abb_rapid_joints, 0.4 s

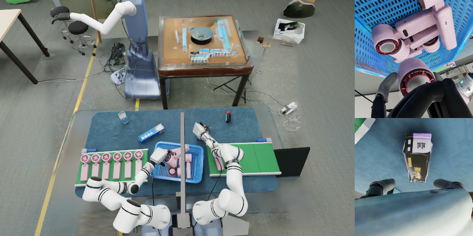R joints 72 -92 -12 -55 -49 40 -60, 588 -215 84, 40 -48 -78, 65 75 -12, 67, tips -1 85 133, -12 138 155, -14 79 84, -31 80 76, -48 86 70. L joints -33 -85 -13 -108 74 53 33, 346 51 157, -13 -74 -66, 86 -42 30, 62, tips 17 82 134, 33 139 146, 27 79 92, 41 82 80, 57 89 63. Camera -125 12 1394, 54 -3 -84, -8 -100 -2
T_ROB_R: MoveAbsJ [71.9,-92.4,-11.8,-55.3,-49.4,39.7,-59.9], vmax, fine, tool0;
T_ROB_R: g_MoveTo 66.5;
T_ROB_R: Set_thumb [-0.7,84.9,133.3];
T_ROB_R: Set_index [-12.3,138.3,155.2];
T_ROB_R: Set_middle [-14.2,79.4,83.9];
T_ROB_R: Set_ring [-30.9,80.0,76.0];
T_ROB_R: Set_little [-47.9,85.6,69.7];
T_ROB_L: MoveAbsJ [-33.4,-84.8,-13.5,-107.9,73.8,53.3,33.1], vmax, fine, tool0;
T_ROB_L: g_MoveTo 61.6;
T_ROB_L: Set_thumb [17.0,82.2,133.5];
T_ROB_L: Set_index [33.3,139.2,146.5];
T_ROB_L: Set_middle [27.4,78.8,92.4];
T_ROB_L: Set_ring [41.2,81.7,80.5];
T_ROB_L: Set_little [57.2,89.1,63.3];

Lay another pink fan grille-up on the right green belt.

T_ROB_R: MoveAbsJ [68.5,-86.7,-12.3,-63.5,-63.4,50.0,-51.0], vmax, fine, tool0;
T_ROB_R: g_MoveTo 73.3;
T_ROB_R: Set_thumb [-0.7,85.1,133.1];
T_ROB_R: Set_index [-12.3,138.0,155.2];
T_ROB_L: MoveAbsJ [-29.3,-81.5,-12.1,-104.0,88.5,52.7,-3.5], vmax, fine, tool0;
T_ROB_L: g_MoveTo 15.9;
T_ROB_L: Set_index [33.4,139.0,146.5];
